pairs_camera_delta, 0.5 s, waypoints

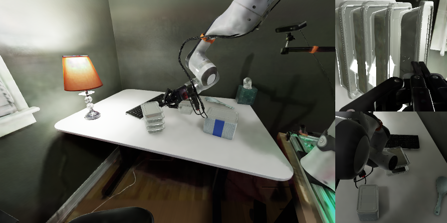R -35 -34 693, -87 49 -5, -40 -76 -51, 4. Camera 414, 0 -89 -45

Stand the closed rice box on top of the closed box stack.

position x=+2 y=+5 z=+4 rotation rx=+0.3 ry=+0.3 rz=-0.4 grip=-4
